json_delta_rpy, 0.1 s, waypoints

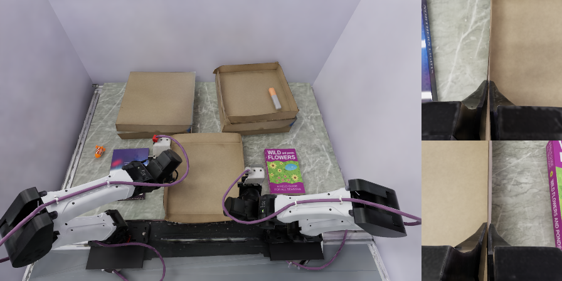R 169 -147 64, 91 -1 -42, 1 -100 4, 2. L 212 151 76, 66 -2 -75, 0 -100 3, 1. Camera -122 7 858, 51 -3 -86, -2 -100 2

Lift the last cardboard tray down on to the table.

{"right": {"position": {"x": 1.8, "y": 6.2, "z": -3.0}, "rotation": {"roll": 1.6, "pitch": 0.4, "yaw": 0.0}, "grip": 0.00}, "left": {"position": {"x": -0.3, "y": 2.2, "z": -18.8}, "rotation": {"roll": 1.5, "pitch": 1.2, "yaw": 0.0}, "grip": 0.00}}
